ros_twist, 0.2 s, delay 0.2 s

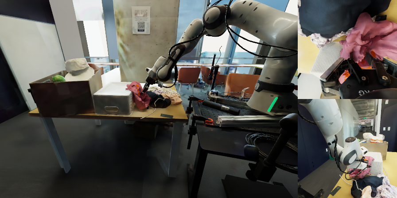R 747 -194 122, 54 -1 -84, -18 98 -13, 43. Camera 423 711 482, 26 -88 -40, -96 -28 0

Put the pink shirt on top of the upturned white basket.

twist: {linear: {x: 0.015, y: 0.005, z: 0.227}, angular: {x: 0.00, y: 0.00, z: -0.02}}
gripper: {position: 0.003}
